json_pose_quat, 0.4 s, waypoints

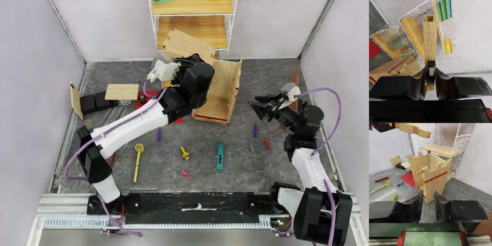R 312 -219 241, 71 70 6, 70 -71 1, 30. L 379 -1 379, 97 20 -11, 18 -34 92, 20. Camera -189 12 955, 50 2 -87, 0 -100 -3
{"right": {"position": [0.312, -0.219, 0.241], "rotation": [0.274, -0.634, -0.262, -0.674], "gripper": 0.030}, "left": {"position": [0.379, -0.001, 0.379], "rotation": [0.316, 0.572, 0.477, 0.587], "gripper": 0.020}}

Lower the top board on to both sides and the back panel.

{"right": {"position": [0.311, -0.219, 0.240], "rotation": [0.275, -0.634, -0.262, -0.674]}, "left": {"position": [0.385, -0.099, 0.338], "rotation": [0.434, 0.445, 0.553, 0.555], "gripper": 0.000}}
